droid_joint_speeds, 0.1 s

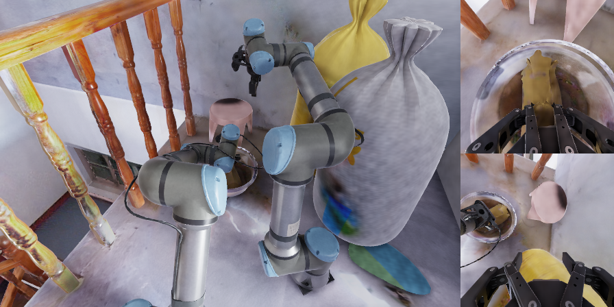R joints 78 -79 66 -96 -101 -65, 644 -361 466, 30 -24 -92, 72 -58 39, 86. L joints -123 -125 -86 -42 98 -23, 579 -183 96, 34 -5 -94, -15 -99 0, 31. Camera -278 136 997, 69 -28 -67, -37 -93 0

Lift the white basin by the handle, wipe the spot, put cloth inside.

[0.00, 0.00, 0.00, 0.00, 0.00, 0.00, 0.02, 0.00, -0.01, -0.02, 0.02, 0.00, 0.00, 1.00]
